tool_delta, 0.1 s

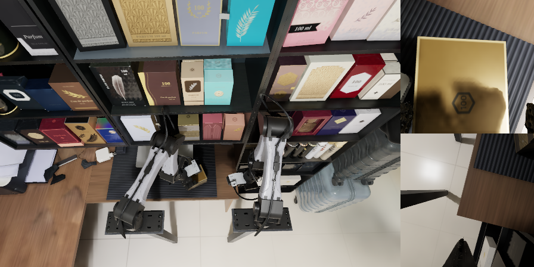R 174 1117 308, -33 94 -10, -26 2 97, 0. L -66 1217 388, 50 84 21, 41 -2 -91, 93. Camera 1339, -2 88 47, 100 2 0

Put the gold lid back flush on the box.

R500500500500500500501 L527512462498500503501
